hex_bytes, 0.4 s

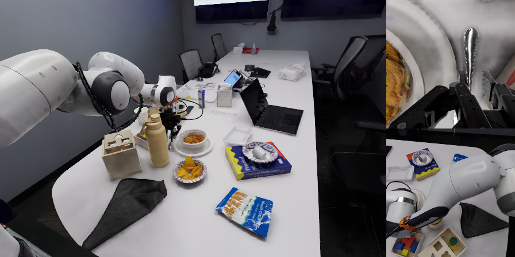R -162 581 860, -7 99 -11, -99 -6 10, 25. Camera 620, -3 52 86, 100 6 0

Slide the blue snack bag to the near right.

85F8214D3800800800B48
